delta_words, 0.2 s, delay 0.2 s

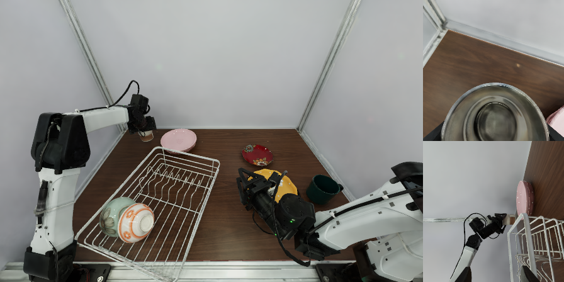R 96 408 317, -47 -1 88, -3 100 0, 44. L -358 468 679, -25 72 65, 93 0 36, 76. Camera 582, 0 63 77, 100 0 0

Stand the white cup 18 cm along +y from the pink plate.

R left 1 down 10 near 1 tipright 2 close 1 L left 1 down 3 near 1 tipnear 1 close 40
